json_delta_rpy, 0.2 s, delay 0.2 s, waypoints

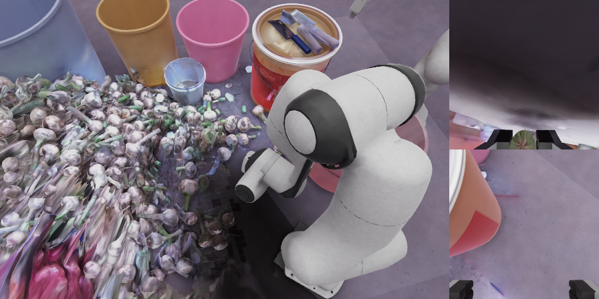R 337 -376 357, 11 -2 -99, 4 -100 3, 78. L 265 154 23, 1 -82 -58, 98 13 -16, 19. Camera 189 563 900, 28 -33 -90, -77 -63 -1

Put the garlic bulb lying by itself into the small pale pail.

{"left": {"position": {"x": 63.6, "y": 6.7, "z": 51.3}, "rotation": {"roll": 8.2, "pitch": -12.1, "yaw": -23.7}, "grip": 0.00}}
